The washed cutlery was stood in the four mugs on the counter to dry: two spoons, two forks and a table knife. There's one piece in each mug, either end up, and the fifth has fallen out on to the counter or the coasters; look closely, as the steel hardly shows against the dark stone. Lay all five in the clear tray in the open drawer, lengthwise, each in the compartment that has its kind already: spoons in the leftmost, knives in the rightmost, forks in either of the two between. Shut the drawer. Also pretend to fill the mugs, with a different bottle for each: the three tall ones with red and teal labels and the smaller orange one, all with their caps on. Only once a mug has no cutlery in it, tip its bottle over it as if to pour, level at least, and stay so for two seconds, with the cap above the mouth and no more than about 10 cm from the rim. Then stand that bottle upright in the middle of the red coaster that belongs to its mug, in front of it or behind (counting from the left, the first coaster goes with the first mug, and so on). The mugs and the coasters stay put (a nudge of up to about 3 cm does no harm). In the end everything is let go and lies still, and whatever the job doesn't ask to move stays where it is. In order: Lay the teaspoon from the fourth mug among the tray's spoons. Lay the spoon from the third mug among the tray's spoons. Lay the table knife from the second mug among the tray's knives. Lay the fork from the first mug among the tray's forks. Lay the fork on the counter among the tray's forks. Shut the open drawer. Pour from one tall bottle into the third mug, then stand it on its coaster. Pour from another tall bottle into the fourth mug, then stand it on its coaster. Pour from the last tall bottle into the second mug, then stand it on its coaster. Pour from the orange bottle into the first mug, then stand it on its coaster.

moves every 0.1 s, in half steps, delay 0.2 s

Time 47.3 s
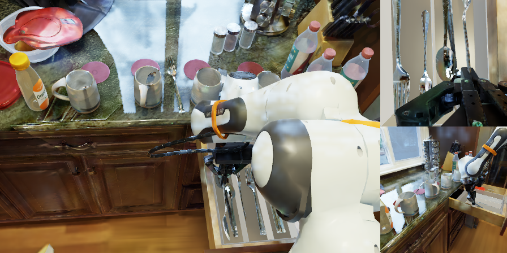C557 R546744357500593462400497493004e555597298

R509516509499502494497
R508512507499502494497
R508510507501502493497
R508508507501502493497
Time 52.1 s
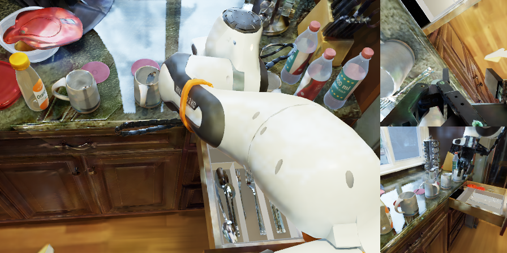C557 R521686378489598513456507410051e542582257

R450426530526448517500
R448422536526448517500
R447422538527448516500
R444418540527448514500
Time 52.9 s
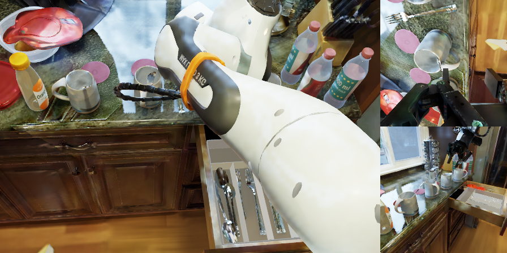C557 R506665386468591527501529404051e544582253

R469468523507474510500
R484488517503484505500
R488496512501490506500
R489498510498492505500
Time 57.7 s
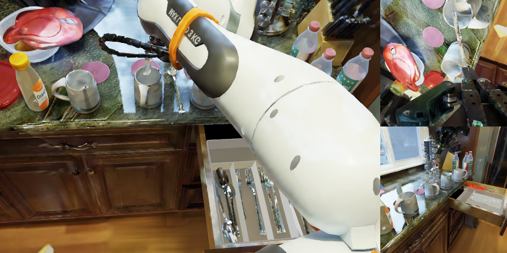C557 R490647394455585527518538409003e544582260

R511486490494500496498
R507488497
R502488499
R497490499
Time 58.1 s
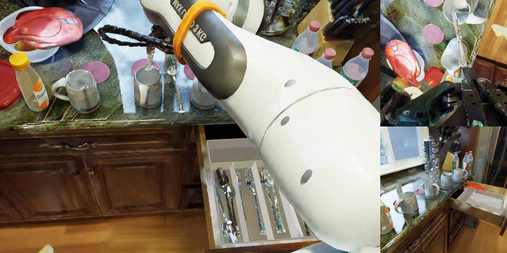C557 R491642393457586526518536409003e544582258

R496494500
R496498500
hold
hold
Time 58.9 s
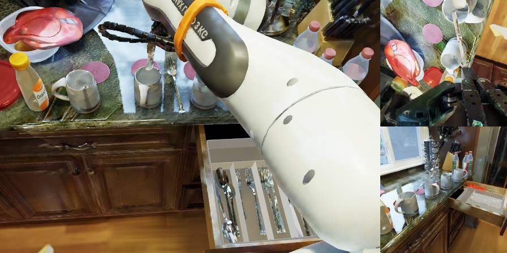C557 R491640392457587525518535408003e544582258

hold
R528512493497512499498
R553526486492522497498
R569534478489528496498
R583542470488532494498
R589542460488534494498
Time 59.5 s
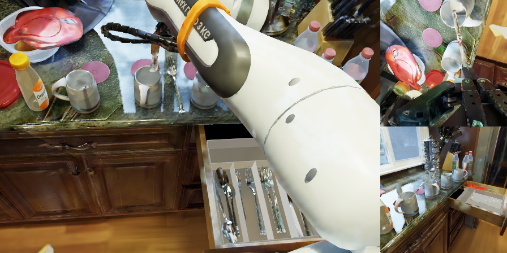C557 R495642393459588525513533406003e545582258

R590540455488534494498
R590540453488536493498
R592540452488538493498
R584538454489534492498
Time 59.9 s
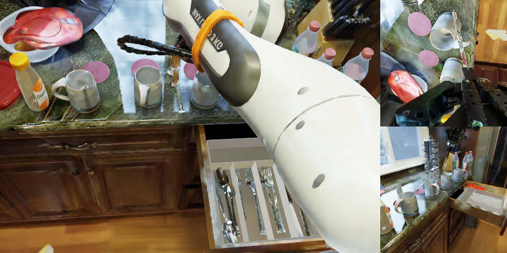C557 R506648390465590524498525403003e545582255

R584540454488536493498
R586540453488538493498
R576536455488534494498
R580536453488536494498
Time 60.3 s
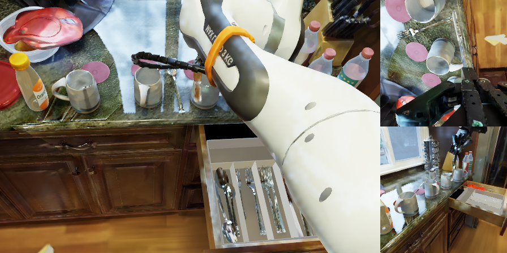C557 R519653386472593523482519403003e545582251

R583538452486538493498
R573534454488532493498
R575536453488534493498
R579536452486536493498
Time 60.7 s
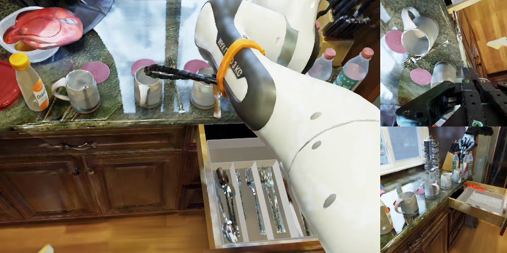C557 R529658383478595522467513407003e545582249

R569532454488532493498
R573532452486534493498
R576534451486538493498
R565530456486532493498
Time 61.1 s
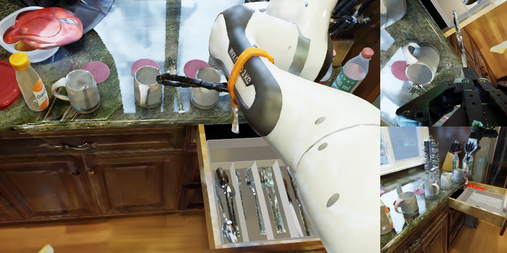C557 R541663379485597518450508414003e544582249

R571534453486534493498
R574536452486536493498
R565532456488532494498
R570534456486534493498
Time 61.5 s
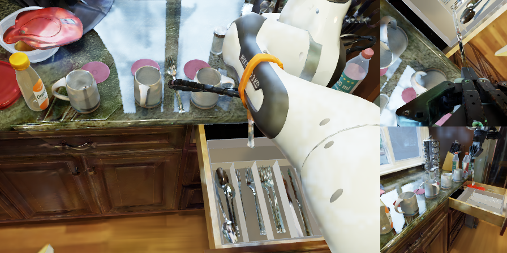C557 R551668375490599513435503424003e544582249

R573536454484536494498
R564534458486532493498
R569538459484534494498
R573540459484536494498
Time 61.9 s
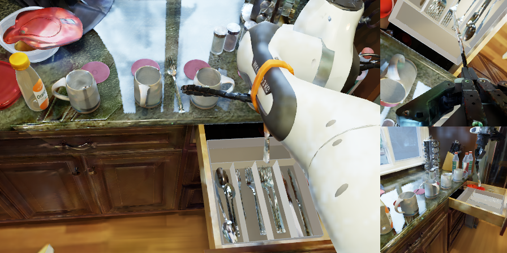C557 R562672370495600507423501436003e544582249

R566538462485532496498
R572540459485532496498
R573540457484534494498
R569538459484532494498
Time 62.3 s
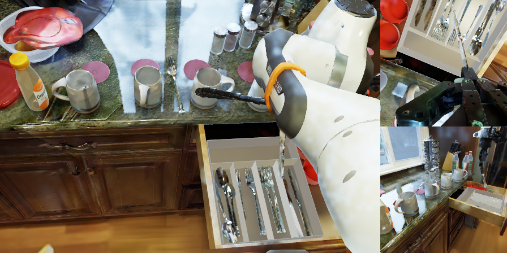C557 R573677366498600501413499451003e545582252

R571538458484532494498
R573538457484534494498
R572536459485534496498
R575536458485534496498
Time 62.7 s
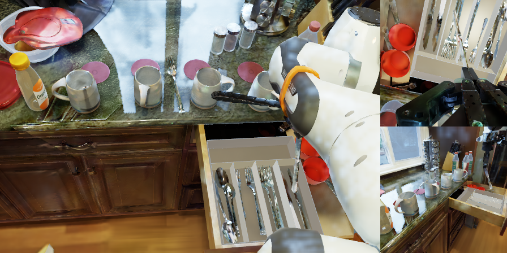C557 R584682361501600494406499466003e547582256

R572534461485532496498
R565530465485528496498
R551524472488522497498
R532526478491514500498
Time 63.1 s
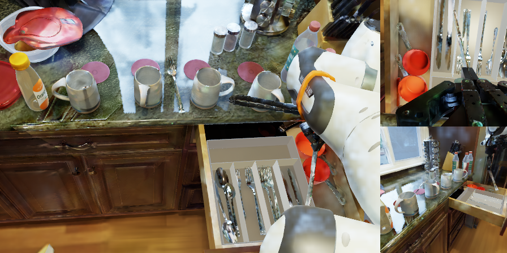C557 R595688356502599487401500483003e549582259

R514528482494508501498
R506530484496504500498
R503528488
R503526488
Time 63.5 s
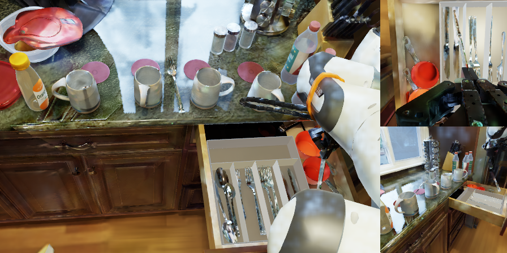C557 R600691354502599483400500490003e551582263

R503526488
R504528489502502499498
R503528488
R503526488
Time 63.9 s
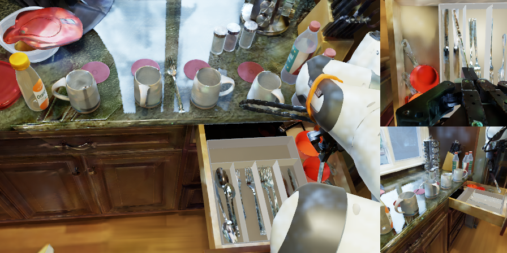C557 R601694353501598481400500491003e553583264

R503520488
R502514490
R502510490
R502508490
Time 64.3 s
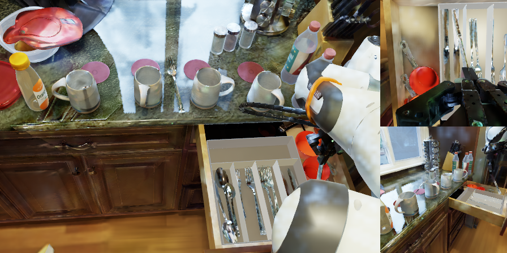C557 R601697352501598481400499492003e553583265

R500506491
R498502492
R497498495
R496496497
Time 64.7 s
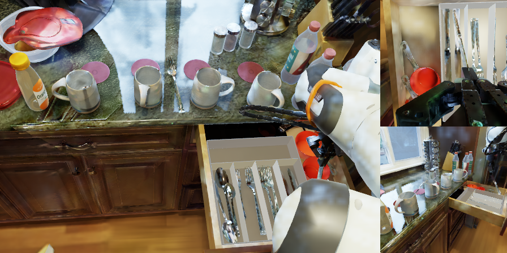C557 R602698352501598482400500492003e553583265

R496494497
R499496498
hold
hold
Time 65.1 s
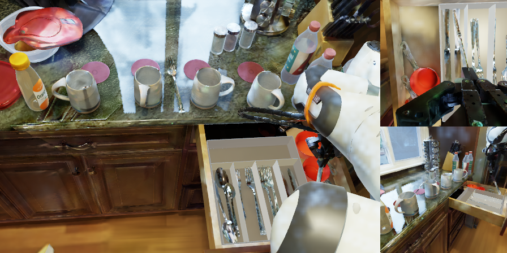C557 R601698351502598482400500492003e553583265

hold
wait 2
R501530497
R502560490
R502560490
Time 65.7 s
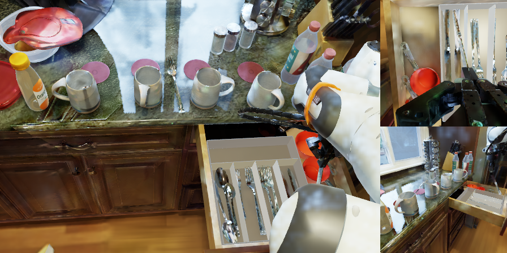C557 R601698351502598482400500492003e552583264

R502570490
R504570494
R503570507
R503570521
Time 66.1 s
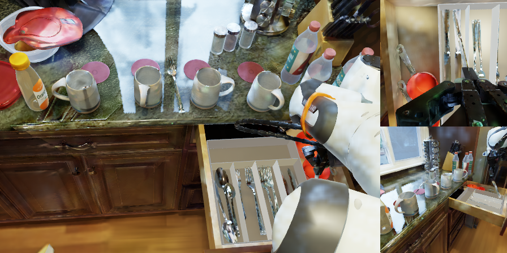C557 R601706349502598483400500492003e553583266

R501568544
R498568561
R497570572
R497576577
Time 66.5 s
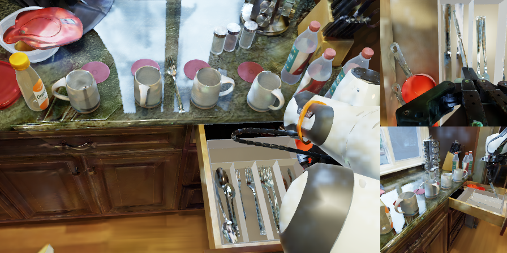C557 R601715351502599483400500490003e557585271

R498586574
R498592572496504502498
R499596567496504502498
R499598563496504500498
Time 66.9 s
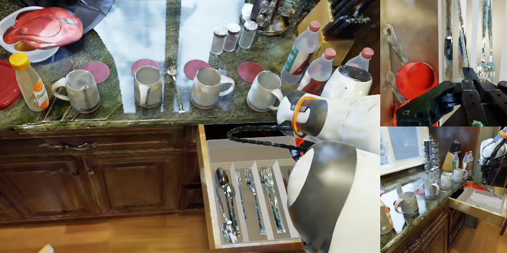C557 R600723360502599484401501490003e561588281

R499592554496504500498
R499586545
R501556526
R502530510
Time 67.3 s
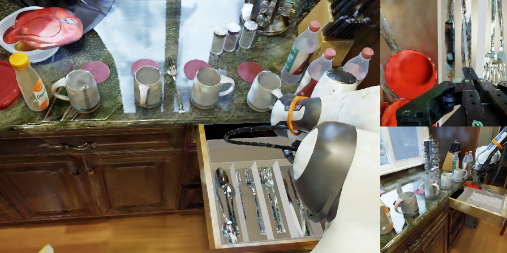C557 R600735366502599483401500490003e566594291

R504512494
R507506486
R507514486
R505522487
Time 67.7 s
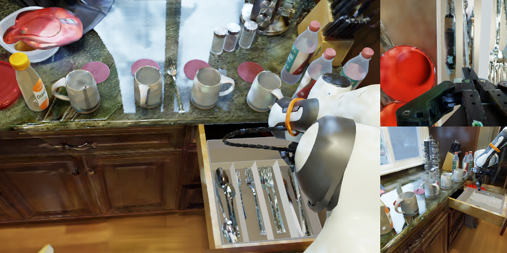C557 R599739368501598482401499490003e568597294

R503532492
R503538496
R502540499
R503542501
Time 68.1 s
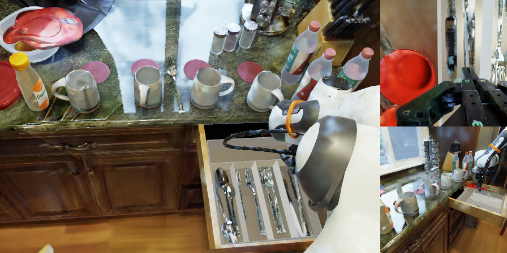C557 R600740366501598482401499490003e569597294

R504540503
R503538505
R503538507
R503538507
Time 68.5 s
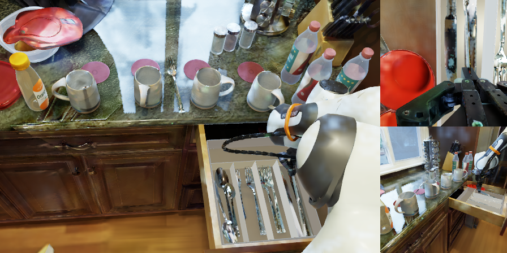C557 R599744366501598483401499490003e570598296

R505534506
R505528506
R504522505
R504518505
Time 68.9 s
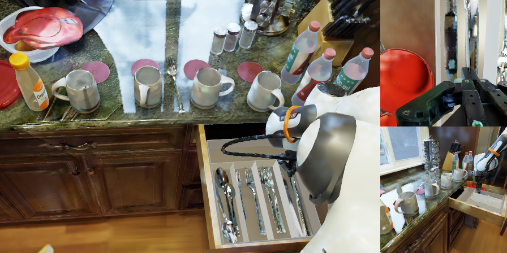C557 R599747367501599483401499490003e571599297

R504516505
R504516505
R504516505
R504512503
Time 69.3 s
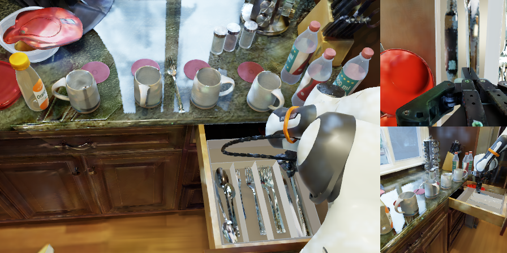C557 R599747367501598483400499490003e571600298

R501508502
hold
hold
R500494500
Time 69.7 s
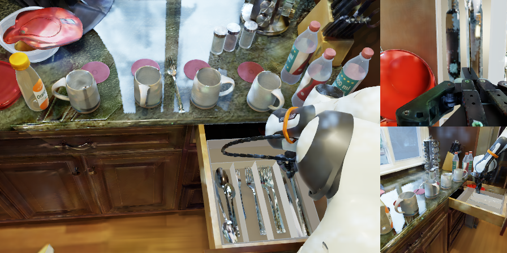C557 R600750367501598482400500492003e571601300

R500494500
R500494500
R500494500
R499496498
R499496498
R499496498
R499496498
R499496498
R499496498
R499496498
R499496498
R498496496
R498498496
R498498496
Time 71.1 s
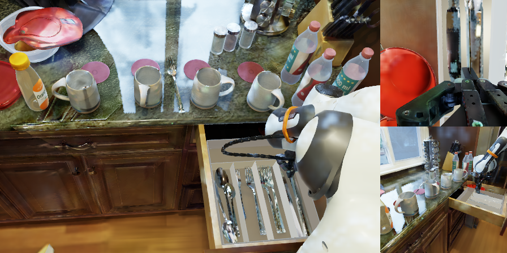C557 R600749368502598482400500492003e571602300

R497500495
R497500495
R497500495500500500515
R498500496500500500515
R498500496500500500512
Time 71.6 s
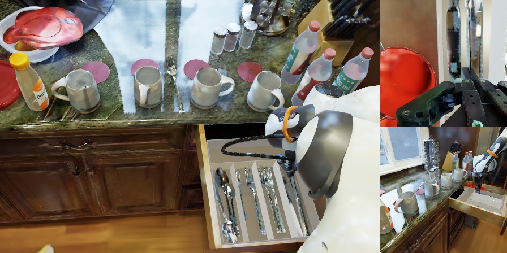C557 R600749368502598482400500492004e571601300

hold
hold
hold
hold
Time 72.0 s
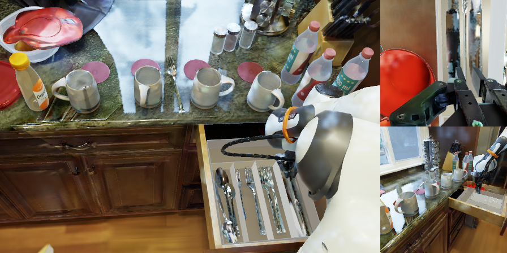C557 R600749367502598482400500492018e571601299

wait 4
R501488502
R501476502
R501440502
R499406498
R462386494
R423380492
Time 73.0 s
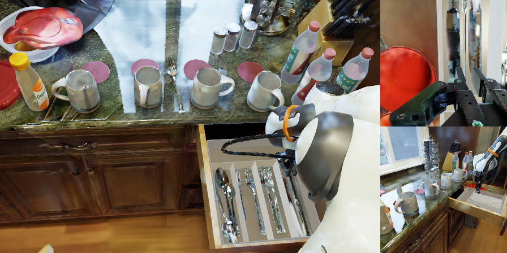C557 R600746368502598482400501492018e570599298

R384388489503506505507
R363398485504510505507
R357406483508518507509
R357410483512526507500
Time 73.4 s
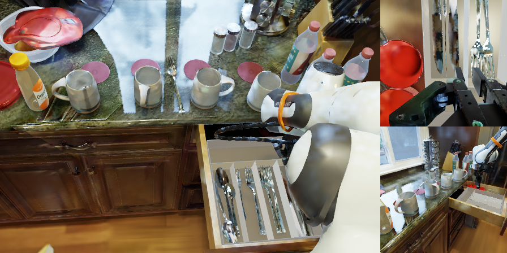C557 R591729369503599483400501491022e563592288

R360412484515532508507
R363414485518536509505
R377422487518532509508
R393432489517530508500
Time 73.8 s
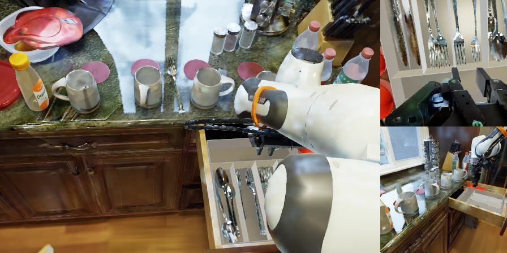C557 R572718369499599489400500501029e554586278

R405442492517528508500
R431458495514522507500
R431462499514522507500
R427460506517524508500
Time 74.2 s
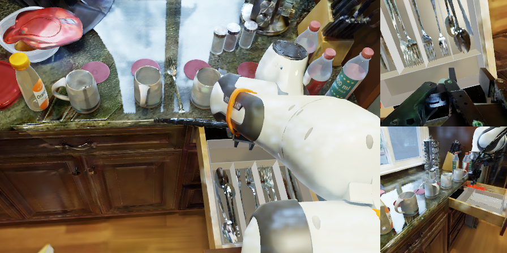C557 R553706368496600498401496516037e546583265

R416456509519526508500
R428462507517522508500
R427460506517522508508
R424458507517526508508
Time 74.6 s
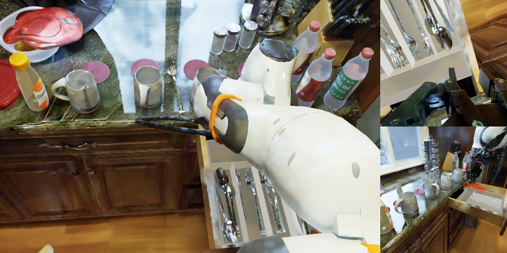C557 R543701368494600505404493526037e542582258

R414456510519528508505
R428464507517522508500
R426462506517522508500
R424460507518526509500
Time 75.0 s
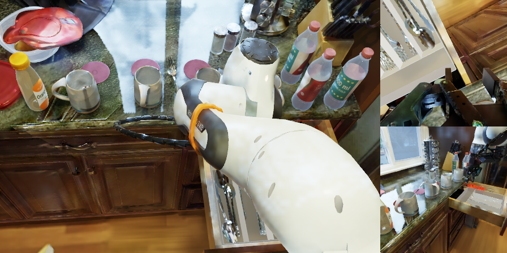C557 R532695368493599512408489536045e539582251

R414456510520528510500
R426462508518522509500
R424462507518522509507
R422460508518526509507
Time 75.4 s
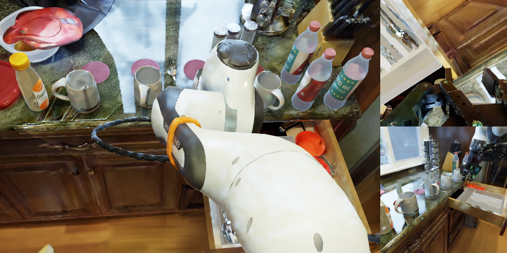C557 R521690369494598521412484546045e536583245

R412458511519528511505
R426464508515522508500
R423462510516522510500
R420460513518526509500
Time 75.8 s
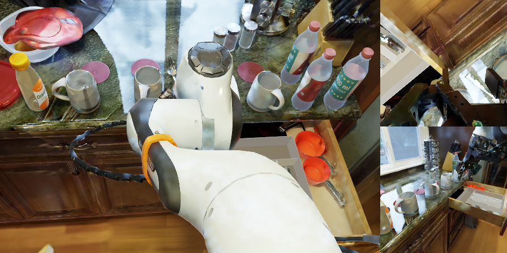C557 R511685369495595529419479554052e533584240

R410456516519528511500
R426462517515522508500
R425458520515522508500
R426456526517524508500
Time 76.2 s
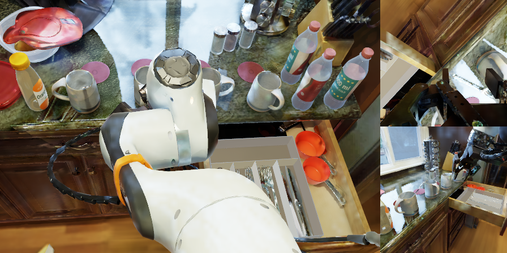C557 R499680369496593537426472562052e530585235

R416452529519526507500
R428460525514522507500
R425460524514522507500
R420458527517524508500
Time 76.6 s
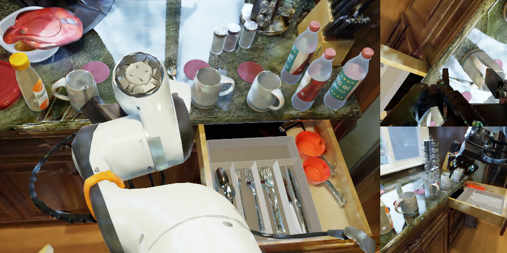C557 R490676370498590544434466567052e526587233

R410454529517526508500
R424460527514520507500
R420460527514520507500
R418460528514522507500
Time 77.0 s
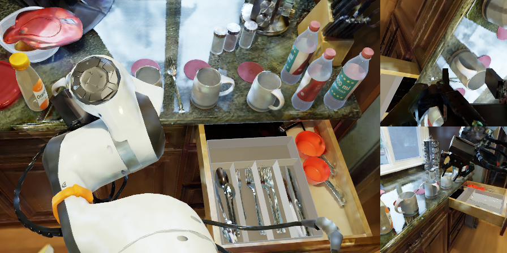C557 R479673371502587550442460571052e520589232

R410458529515524508500
R423462525512520506500
R431466524509518505500
R440470522509516505500
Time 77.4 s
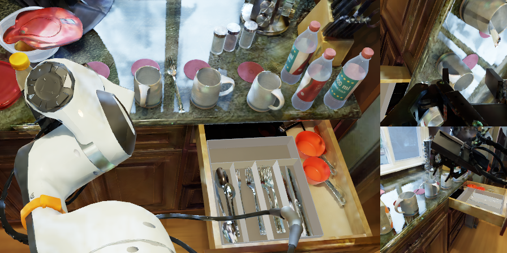C557 R466669374506582557452452573052e512593232

R442472523507516506500
R448474520507514506500
R454474520504512505500
R459474517504510505500
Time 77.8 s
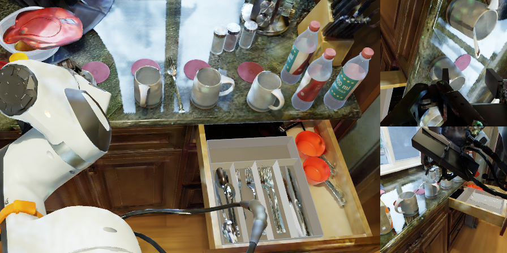C557 R459667375509579560458448574052e507596232

R463476515504508503500
R465476514504508503500
R464476513504506503500
R464476513503506505500
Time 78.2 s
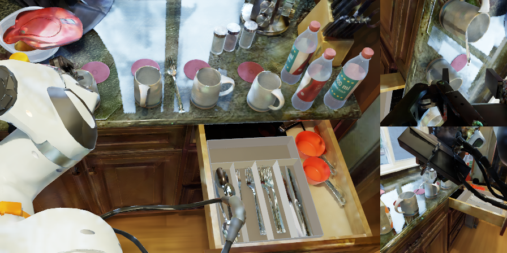C557 R455667377511578562462446575052e503599233

R469476510502506504500
R476476509
R477476508
R479478508
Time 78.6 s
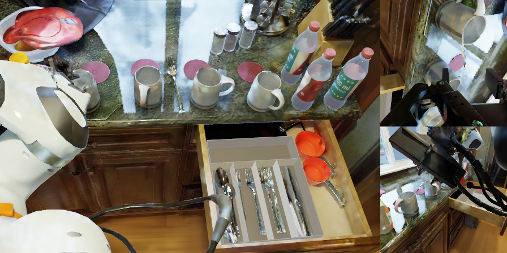C557 R452667378513576563464444575052e500600233

R481478507
R483482506
R488488503
R492496502
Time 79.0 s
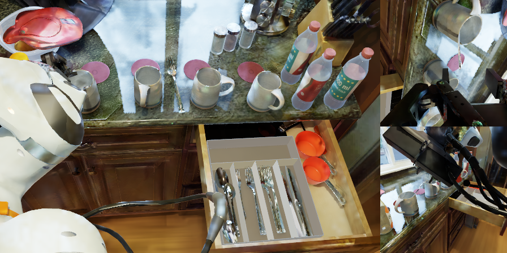C557 R451665378514576563465444575052e499601234

R496502500
R497504499
R499504498
R498504496
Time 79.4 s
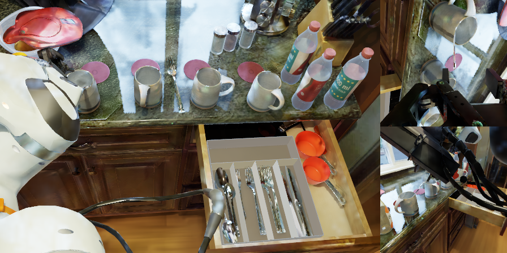C557 R450663379514576563465444575052e499601235

R498504496
R501526517
R505548538
R505544538
R504544547
R501544548
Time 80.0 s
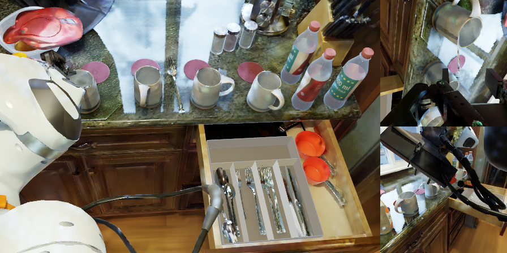C557 R451668381514577562465445576052e498601237

R498544547
R499544545
R498534538
R497524530
